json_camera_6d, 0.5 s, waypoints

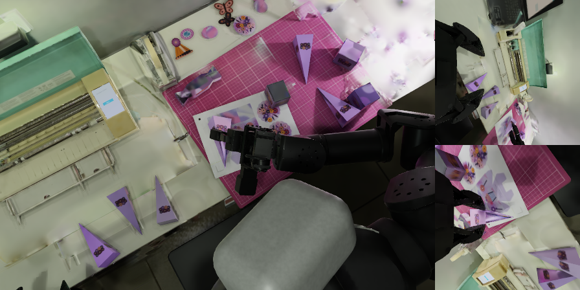R 14 -34 1093, -37 -16 91, -92 -7 -38, 43. L -399 313 854, -12 -64 76, 99 -14 4, 92. Camera 1140, 0 -21 -98
{"right": {"position": [0.014, -0.034, 1.093], "rotation": [-0.128, 0.984, 0.124, -0.920, -0.072, -0.384], "gripper": 0.043}, "left": {"position": [-0.399, 0.313, 0.854], "rotation": [-0.085, -0.756, -0.649, 0.989, -0.142, 0.036], "gripper": 0.092}}

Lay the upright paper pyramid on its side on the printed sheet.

{"right": {"position": [0.091, -0.067, 1.068], "rotation": [0.222, 0.789, 0.573, -0.932, 0.345, -0.113], "gripper": 0.041}, "left": {"position": [-0.399, 0.313, 0.854], "rotation": [-0.085, -0.756, -0.649, 0.989, -0.142, 0.036], "gripper": 0.092}}
